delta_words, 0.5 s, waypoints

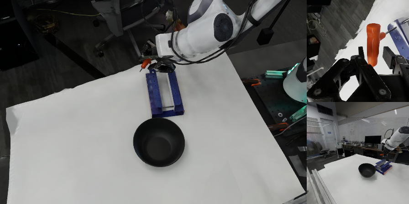R -24 695 584, -58 75 30, 67 66 -35, 40. Camera 840, 0 86 52, 100 0 0

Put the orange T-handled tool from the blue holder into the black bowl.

R left 2 away 2 tipaway 0 open 1
